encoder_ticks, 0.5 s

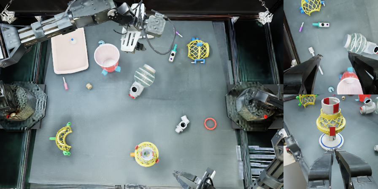R joints 66 26 17 -69 84 135, -258 -139 109, 52 78 -34, 83 -56 0, 0. L joints 22 16 -17 -8 64 39, 182 -32 232, 5 -47 -88, -96 23 -17, 47. Camera -207 -15 934, 27 -1 -96, 0 -100 1
2798,2339,2244,1263,3009,3583,0,2303,2233,1850,1960,2775,2495,47

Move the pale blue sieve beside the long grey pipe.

2798,2339,2244,1263,3009,3583,0,2396,2210,1936,1935,2750,2591,48
